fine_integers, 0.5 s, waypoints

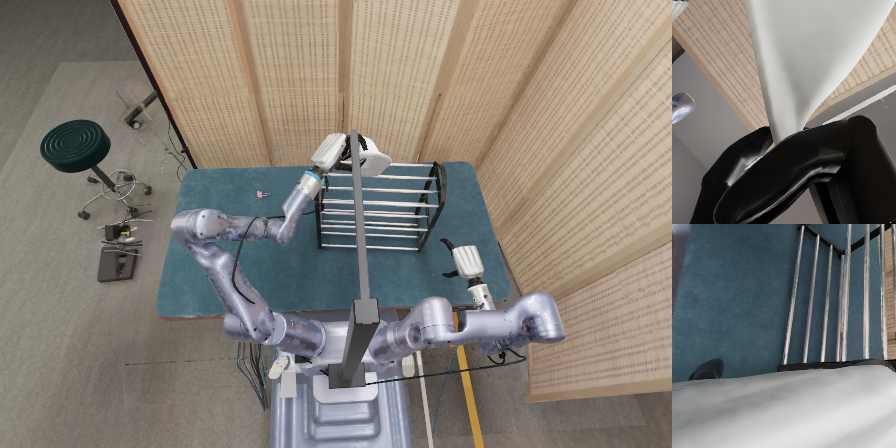R 285 -349 232, 40 57 -72, 84 10 54, 105, tips -16 70 138, -19 160 139, -24 80 84, -36 82 69, -52 83 59. L 422 -56 595, -8 -99 -9, 81 -11 58, 19, tips 16 97 108, 38 114 136, 33 81 83, 46 84 68, 62 83 58. Camera -193 31 1306, 49 -1 -87, 0 -100 1
28533,-34945,23237,-17407,-23112,-11614,10494,-1585,7038,13835,-1929,15960,13852,-2365,7950,8371,-3646,8182,6925,-5247,8258,5874,42210,-5580,59453,15544,7279,-7770,1865,1571,9653,10756,3828,11382,13596,3328,8099,8275,4576,8408,6798,6184,8327,5792

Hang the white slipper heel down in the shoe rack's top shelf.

28533,-34945,23237,-17407,-23112,-11614,10439,-1585,7038,13834,-1928,15965,13850,-2365,7950,8371,-3646,8182,6925,-5246,8258,5872,42295,-7046,59579,14473,7611,-8792,0,1596,9633,10820,3828,11387,13598,3328,8099,8274,4576,8408,6799,6184,8327,5793
